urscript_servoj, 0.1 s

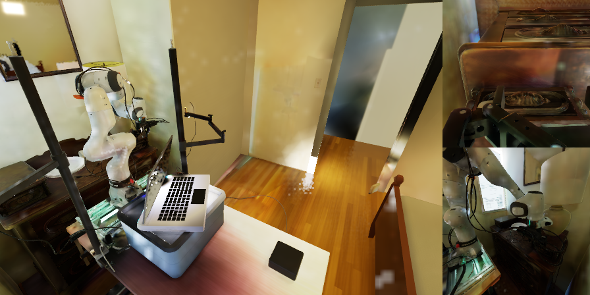R joints -12 8 -40 -137 23 147 -70, 335 -404 134, 17 0 -99, 0 100 0, 84. Camera -1014 479 856, 49 -73 -47, -83 -55 0
servoj([-0.2134, 0.1348, -0.6900, -2.3859, 0.4088, 2.5709, -1.2215])
rq_move(0)

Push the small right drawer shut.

halt
